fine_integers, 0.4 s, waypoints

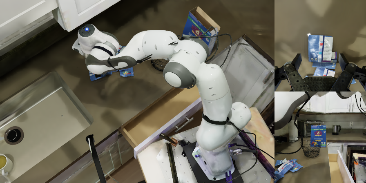R 549 397 57, 2 0 -100, 100 -4 2, 88. Camera -312 486 1575, 40 -15 -90, -34 -94 0
54915,39717,5710,22519,21701,147,8760

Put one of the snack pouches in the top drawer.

54493,39732,798,22674,21720,-61,8730
